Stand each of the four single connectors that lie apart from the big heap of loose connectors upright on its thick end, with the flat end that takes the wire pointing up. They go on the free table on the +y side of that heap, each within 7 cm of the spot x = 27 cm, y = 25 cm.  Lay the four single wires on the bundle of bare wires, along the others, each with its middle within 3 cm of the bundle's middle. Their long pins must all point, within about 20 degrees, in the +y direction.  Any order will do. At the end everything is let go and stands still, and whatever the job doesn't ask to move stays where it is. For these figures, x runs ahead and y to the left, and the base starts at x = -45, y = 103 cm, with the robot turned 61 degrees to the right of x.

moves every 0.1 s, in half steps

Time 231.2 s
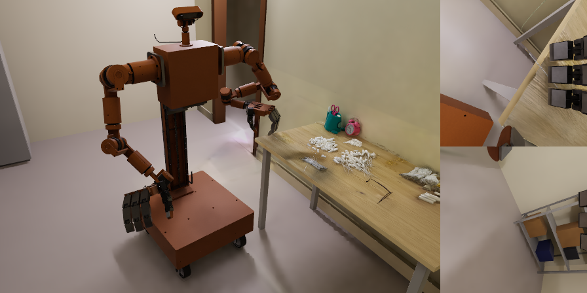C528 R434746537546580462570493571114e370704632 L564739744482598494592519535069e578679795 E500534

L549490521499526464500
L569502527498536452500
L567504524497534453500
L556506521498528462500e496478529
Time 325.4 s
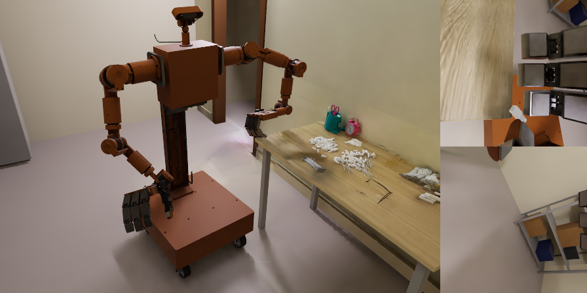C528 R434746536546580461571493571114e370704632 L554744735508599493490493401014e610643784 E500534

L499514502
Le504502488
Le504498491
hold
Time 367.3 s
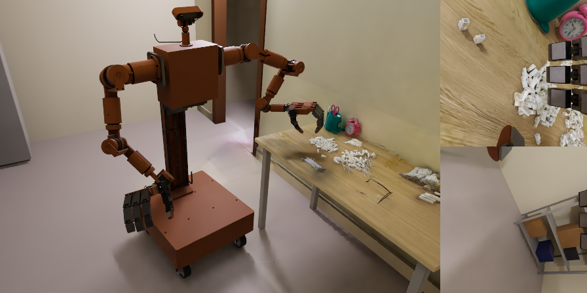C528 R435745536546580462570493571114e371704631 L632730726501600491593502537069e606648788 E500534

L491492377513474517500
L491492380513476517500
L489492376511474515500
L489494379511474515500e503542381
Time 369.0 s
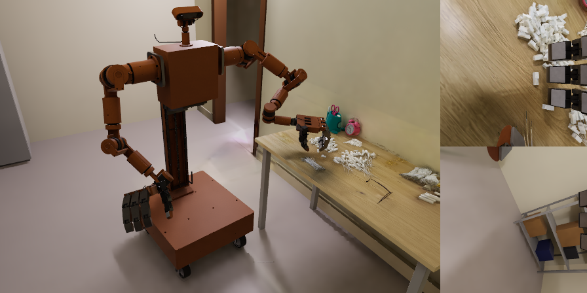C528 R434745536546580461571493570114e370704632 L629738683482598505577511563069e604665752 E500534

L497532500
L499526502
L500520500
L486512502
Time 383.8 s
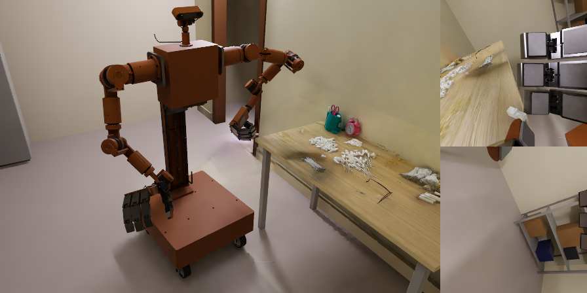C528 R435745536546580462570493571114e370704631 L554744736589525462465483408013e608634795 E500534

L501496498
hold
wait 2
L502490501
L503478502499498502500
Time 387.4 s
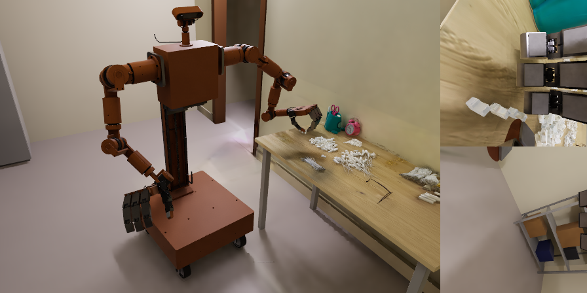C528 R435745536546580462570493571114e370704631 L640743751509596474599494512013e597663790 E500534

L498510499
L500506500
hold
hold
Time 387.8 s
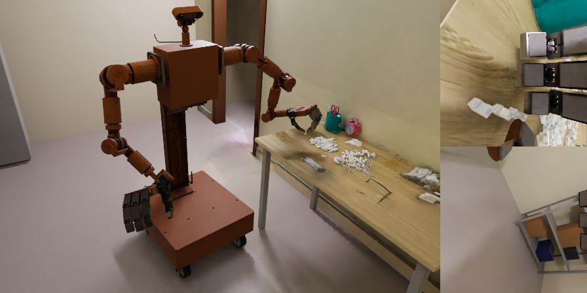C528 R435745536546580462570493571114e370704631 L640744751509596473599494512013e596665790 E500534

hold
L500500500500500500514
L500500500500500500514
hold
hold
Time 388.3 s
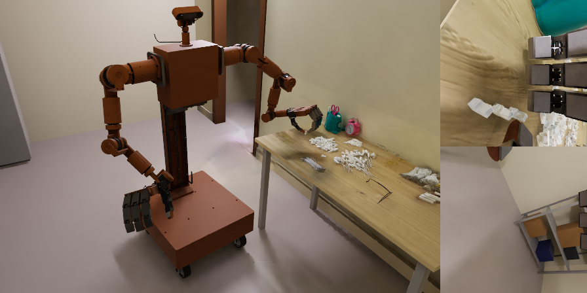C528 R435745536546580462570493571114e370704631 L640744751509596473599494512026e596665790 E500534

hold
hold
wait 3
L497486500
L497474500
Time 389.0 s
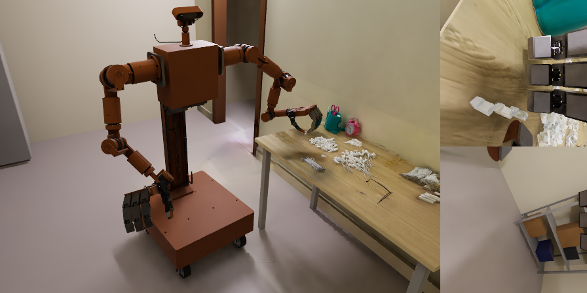C528 R435745536546580462570493571114e370704631 L640743751509596474599494512026e597663791 E500534

L493456493
L487442483
L494452461502488501500
L502468442505478504500
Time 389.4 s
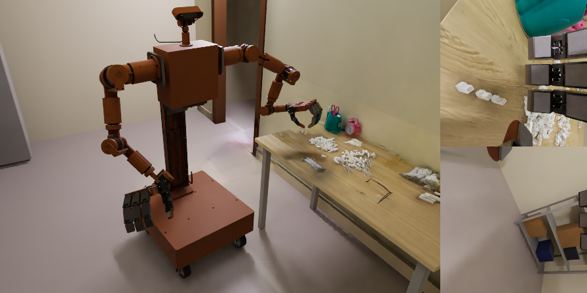C528 R435745536546580462570493571114e370704631 L638734746511597477598494518026e602654791 E500534

L511480409507466507500
L520490384510454510500
L521492369511448513500
L519496368511448513500
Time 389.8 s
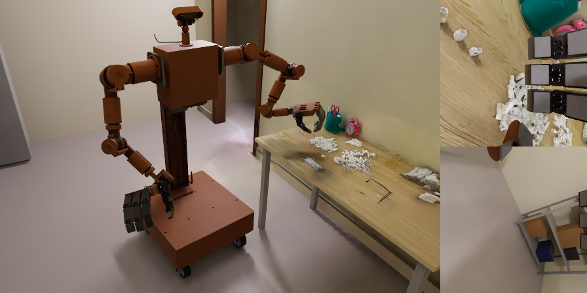C528 R435745536546580462570493571114e371704631 L643732724510599490586496550026e606654780 E500534

L521498372511450513500
L519498368511448513500
L518498367510448510500
L518500370510448510500
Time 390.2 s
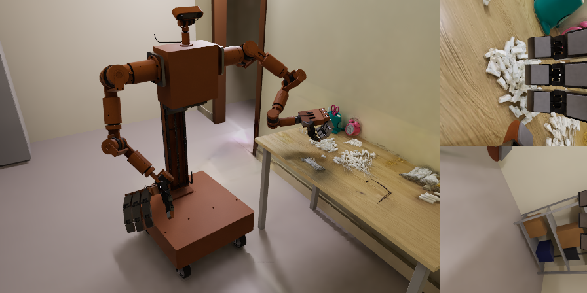C528 R435745536546580462570493571114e371704631 L647732698504600503561495579026e602666753 E500534

L516502383510454510500
L512502395509460509500
L508516431505474506500
L499528460502488504500
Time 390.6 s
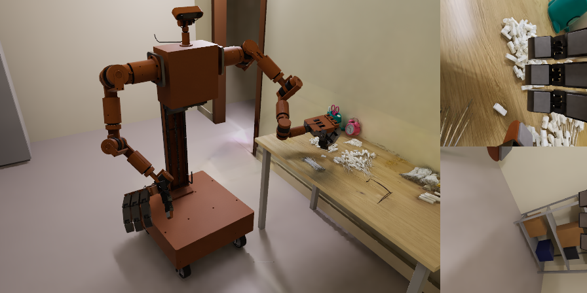C528 R434745536546580461571493570114e370704631 L650734678498600508541494591026e591671725 E500534

L499530484
L497526493
L500514500
hold
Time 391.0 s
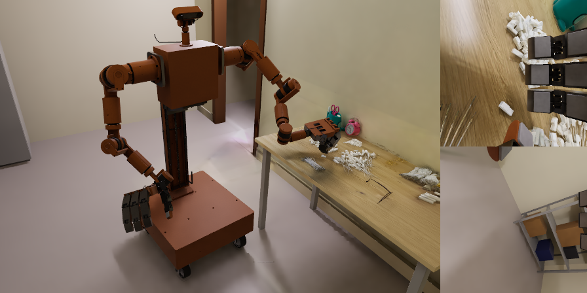C528 R434745536546580461571493570114e370704632 L650738678497600509539493592026e588672721 E500534

hold
hold
L499508502
L497516505
L495530511499502502500
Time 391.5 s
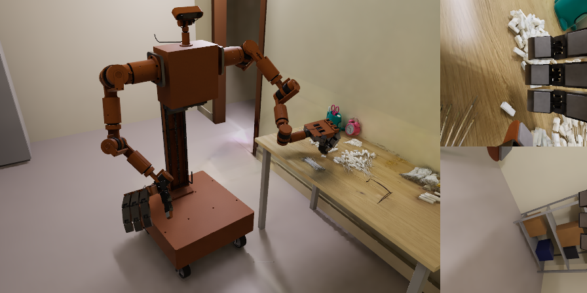C528 R434745536546580461571493570114e370704632 L650741678497600508541494591026e586674721 E500534

L495538514
L496534509
L497528505
L497520500
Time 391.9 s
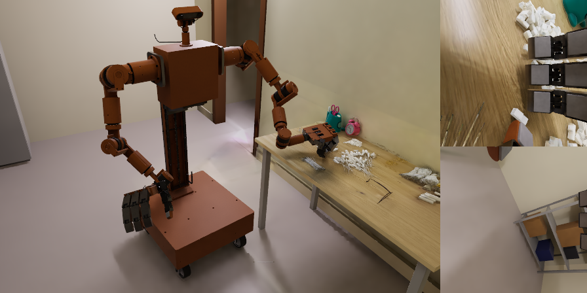C528 R434745536546580461571493570114e370704632 L650747680497600508540494591026e584676721 E500534

L499516502
L500508500
hold
hold
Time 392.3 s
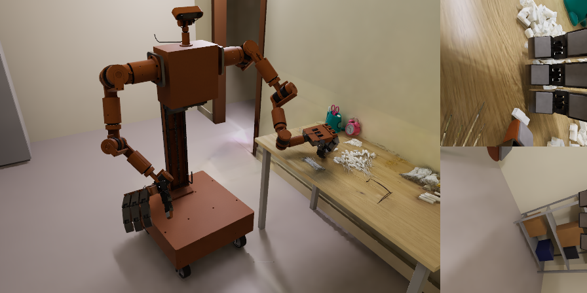C528 R434745536546580461571493570114e370704632 L650747680497600508540494591026e583676721 E500534

hold
L499504502502502501488
L499506502502502501488
hold
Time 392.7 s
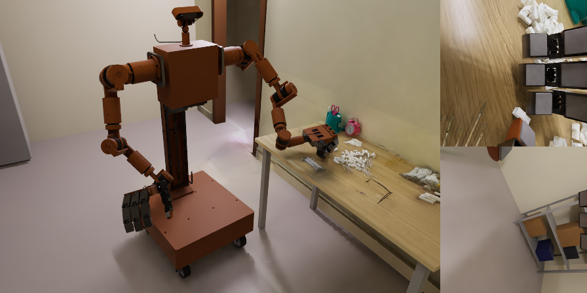C528 R434745536546580461571493570114e370704632 L650748679497600508541494591014e583677721 E500534

hold
L499492502
L500484500
L500474500
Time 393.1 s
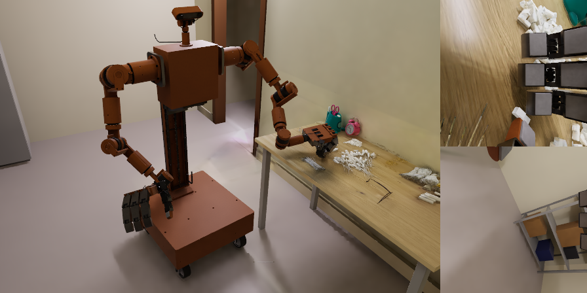C528 R434745536546580461571493570114e370704632 L649747680496599510541493591014e584676722 E500534

L502464501
L503470500
L503482500
L500492500
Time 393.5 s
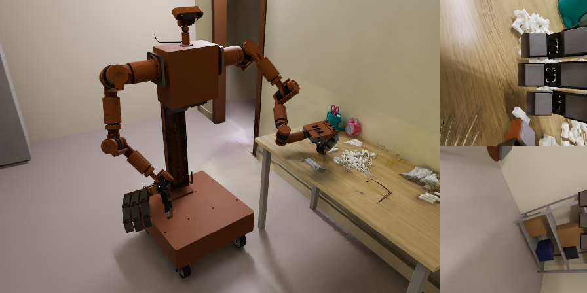C528 R434745536546580461571493570114e370704632 L649742680496599509541493591014e587675724 E500534

hold
hold
hold
L491498506500510500500
L479498512500520500500
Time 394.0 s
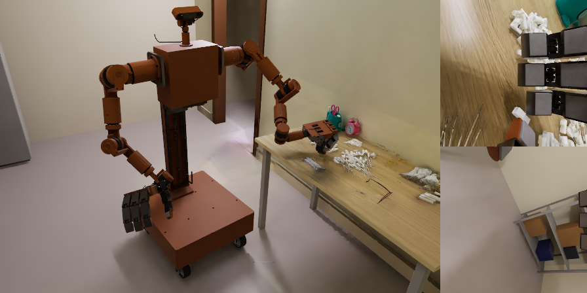C528 R434745536546580461571493570114e370704632 L648741680496600509546494589014e590674729 E500534

L453496531500542500500
L430496546500562500500
L413494563500576500500
L405492567500584500500
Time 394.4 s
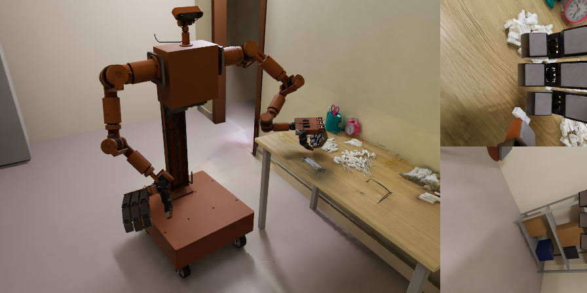C528 R434745536546580461571493570114e370704632 L632740688501600508582494558014e601668753 E500534

L399494568503588500500
L401492567503588500500
L400492564503590500500
L402494565501590498500
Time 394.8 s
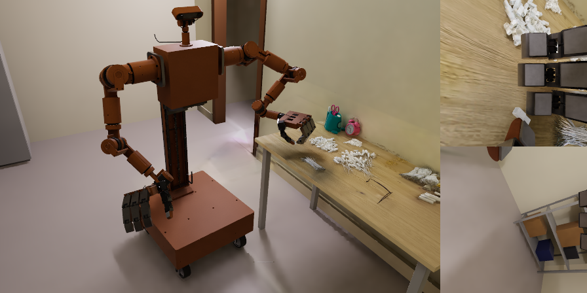C528 R434745536546580461571493570114e370704632 L610738701506600506600494495014e609653774 E500534

L400496564501590498500
L400498564502590497500
L398498562501590498500
L402498560500588497500
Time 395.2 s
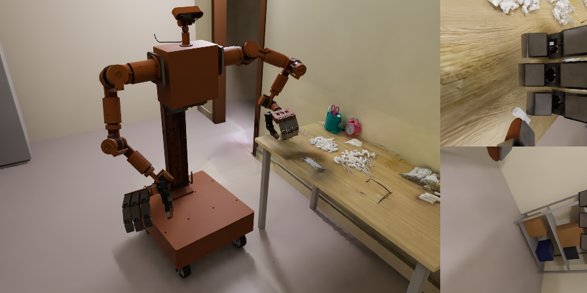C528 R434745536546580461570493571114e370704631 L588738715509600501576494435014e612641781 E500534

L402500560500588497500
L401500559500590497500
L399500558500590500500
L400500556500590500500
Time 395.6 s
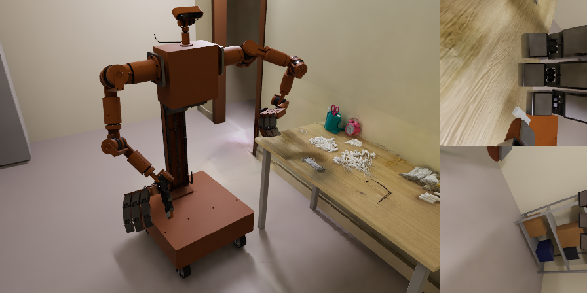C528 R435745536546580461570493571114e370704631 L567739728509600496521494402014e614638776 E500534

L413502548498578499500
L425502542498568499500
L453518528498544499500
L476534512500522500500e496534448
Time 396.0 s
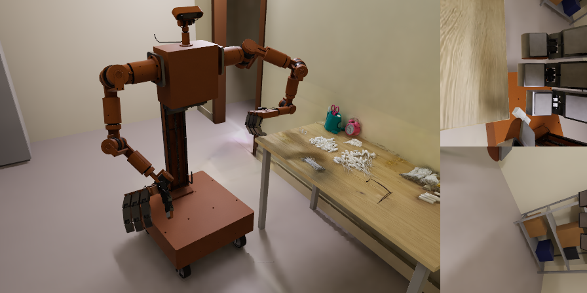C528 R434745536546580461570493571114e370704631 L554741735507599491479493402014e616640765 E500534

L489534505500508500500e494534456
L497524500
L500512500
hold
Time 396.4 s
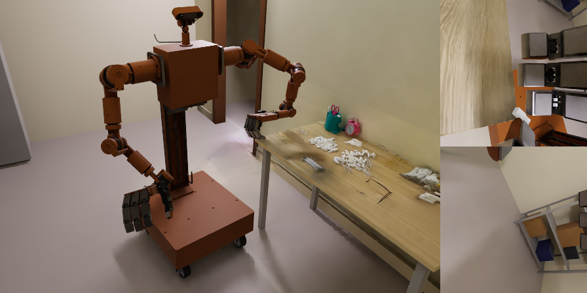C528 R434745536546580461571493571114e370704631 L554746736507599491477493403014e615645760 E500534

hold
hold
L503506502500498500500
L506514505500496500500
L505516504
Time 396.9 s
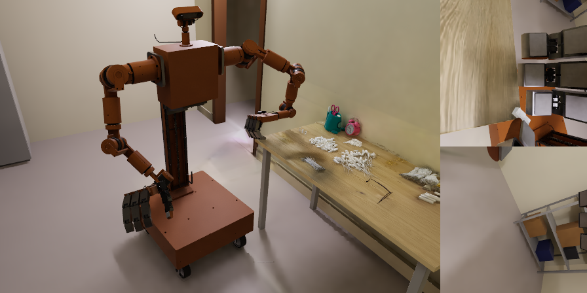C528 R434745536546580461571493571114e370704631 L555748737507599492479493403014e614646761 E500534

L502514501
L500508500
hold
hold
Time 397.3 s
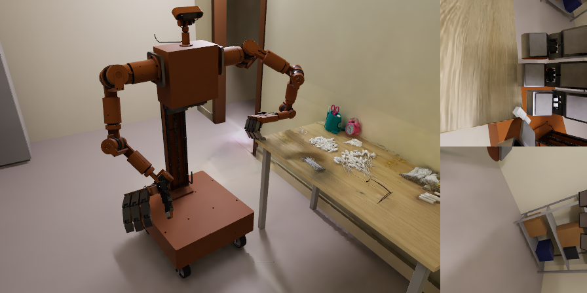C528 R434745536546580461571493571114e370704632 L554748737506599492479494402014e614648761 E500534

hold
L502500494
L503500492
L502500494
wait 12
L504502495
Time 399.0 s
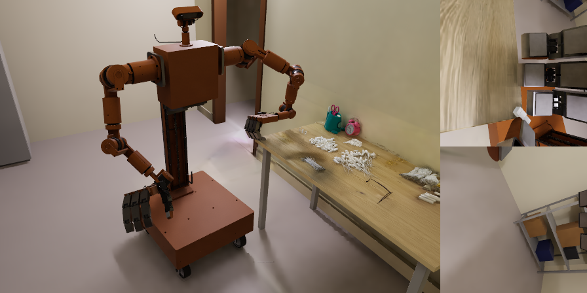C528 R434745536546580461571493571114e370704631 L554748737506600493479494402014e614648760 E500534

L506502492
L503502492
L502502494
L502500497
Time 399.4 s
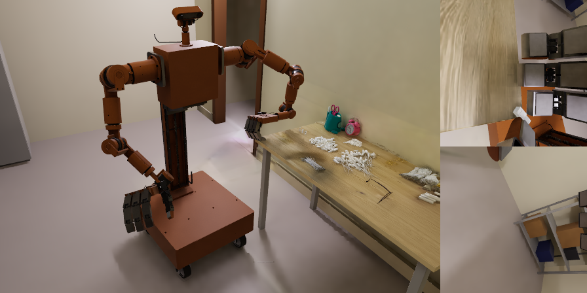C528 R435745536546580462570493571114e371704631 L554748737505600493479495402014e614648761 E500534

L502500497
L502502497
L502502497
hold
L502500497
hold
L502502497
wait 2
L502500497
L503500492
L505502489
L506502492
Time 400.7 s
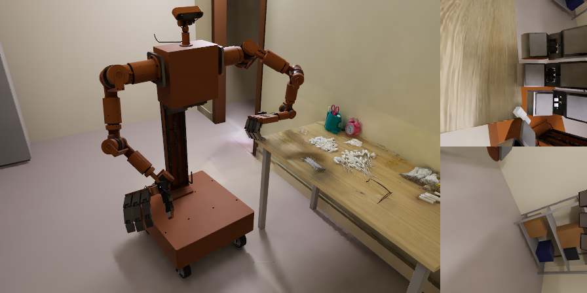C528 R435745536546580462570493571114e371704631 L554748737505600494479495402014e614648761 E500534

L504500495
L504500495
L504502495
L502502494
L502502494
L504502495
L504500495
L504500495
L504502495
L502502494
L502500494
L504502495
L504502495498498499513
L501500496498498499513
L504502495
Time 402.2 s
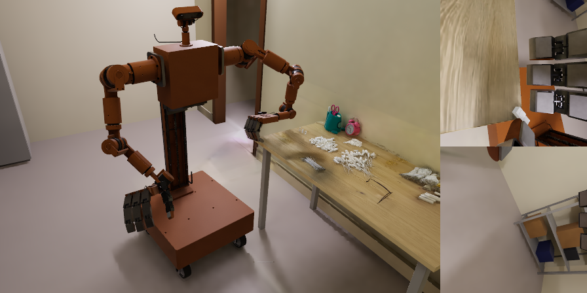C528 R435745536546580462570493571114e371704631 L554748736505600494480495402026e614648761 E500534

L504502495
L502502497
L502502497
L502502497
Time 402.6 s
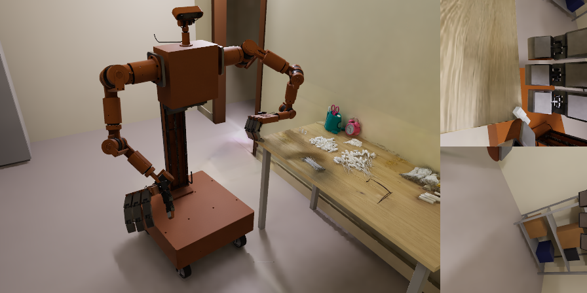C528 R436745536546580462570493571114e371704631 L554748736505600494480495402025e614648761 E500534

L502502497
L502502497
L502490497
L504478498
L500478500494500491500
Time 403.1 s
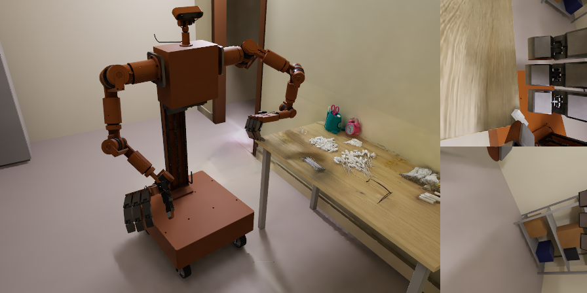C528 R435745536546580462570493571114e371704631 L555746735508599491480493402026e615645762 E500534

L496480502490500483500
L487486508483502463500
L480492507476502445500e513424537
L473496513472504433500e505434551
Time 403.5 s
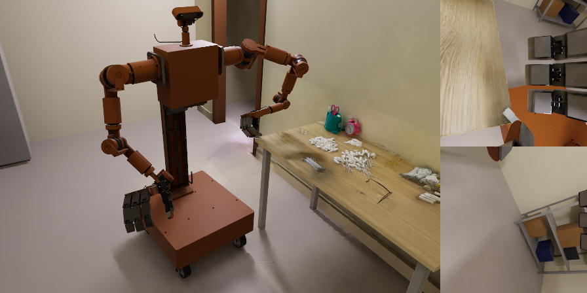C528 R435745536546580462570493571114e370704631 L552744735538589475474484405026e617633769 E500534

L469502515470504426500
L473510513469502423500
L476518517472502426500
L479522522480502439500e464548570
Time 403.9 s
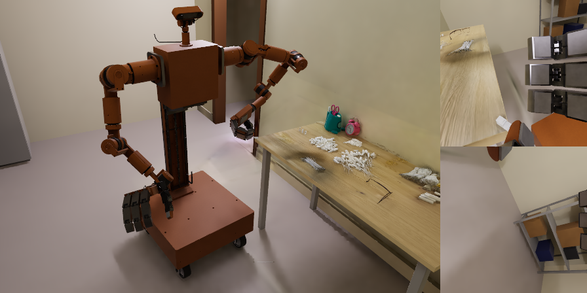C528 R434745536546580461570493571114e370704631 L548745735576545454460477411026e612632786 E500534

L480524525484502447500
L493522517492500467500
L509520511499496484500
L518510498499500492500
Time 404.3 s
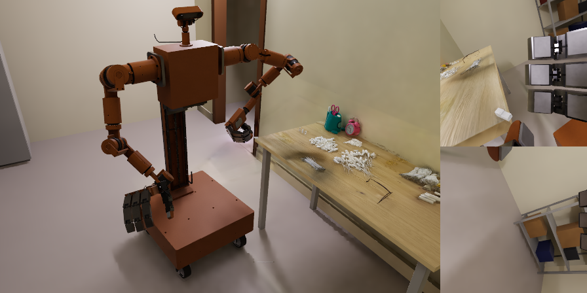C528 R435745536546580462570493571114e371704631 L547748737584525452456481412026e607640793 E500534

L517506497
L511502495
L504500498
hold
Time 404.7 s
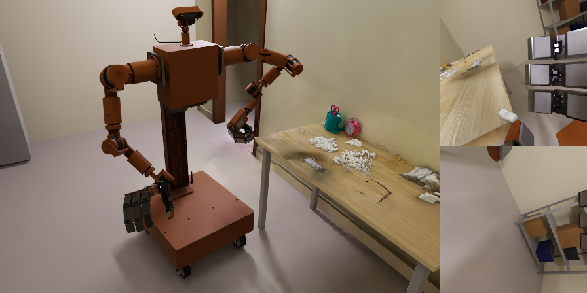C528 R435745536546580462570493571114e371704631 L549749736584524452456481412026e608639792 E500534

hold
L507500500502504501500
L517502500503508502500
L521502495500506500500
L519500491
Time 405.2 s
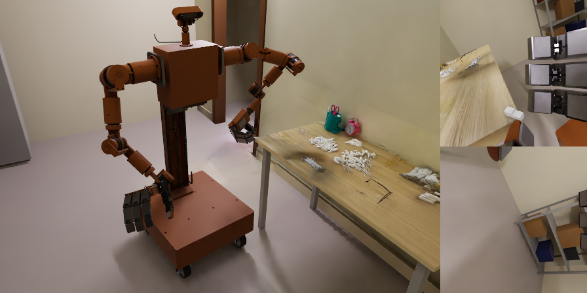C528 R435745536546580462570493571114e371704631 L552750737582526450453482414026e609637791 E500534

L508500496
L504500498
hold
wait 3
L500500500500500500488
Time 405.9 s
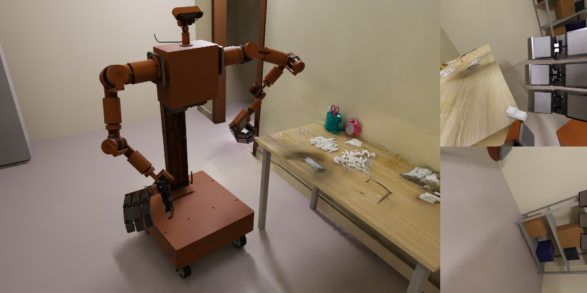C528 R435745536546580462570493571114e371704631 L553750736582526450453482414019e609636791 E500534

L500500500500500500488
hold
hold
hold
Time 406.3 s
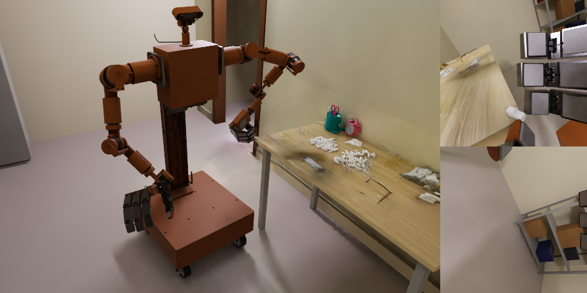C528 R435745536546580462570493571114e371704631 L553750736582526450453482414013e609636791 E500534

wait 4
L500486500
L500470500
L501468498
L501472498
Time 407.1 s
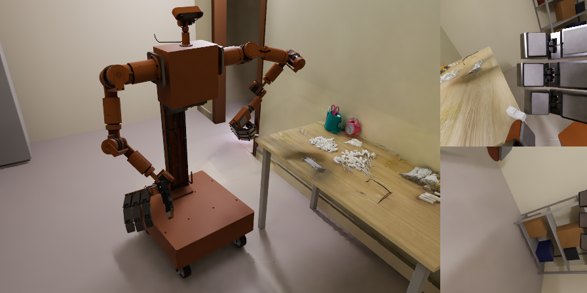C528 R435745536546580462570493571114e371704631 L553744736583525450453482414013e609632793 E500534

L502486501
L502496501
hold
hold
L502490501
